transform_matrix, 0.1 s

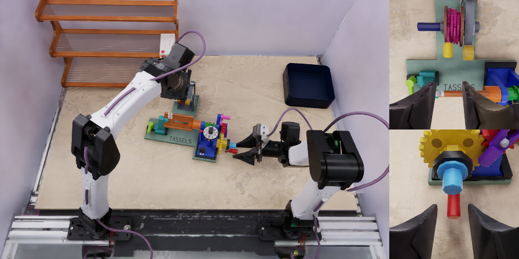R 266 -151 48, 17 97 -16, 98 -18 -1, 39. L 410 64 183, 53 -9 -84, -17 -99 -1, 34. Camera -154 12 966, 48 -1 -88, 0 -100 1
right matrix: 0.037 0.984 0.173 0.266 0.155 -0.176 0.972 -0.151 0.987 -0.010 -0.159 0.048; gripper: 0.039
left matrix: 0.828 -0.172 0.534 0.410 -0.147 -0.985 -0.089 0.064 0.542 -0.005 -0.841 0.183; gripper: 0.034

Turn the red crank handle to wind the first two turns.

right matrix: 0.032 0.984 0.176 0.268 0.164 -0.179 0.970 -0.144 0.986 -0.003 -0.167 0.043
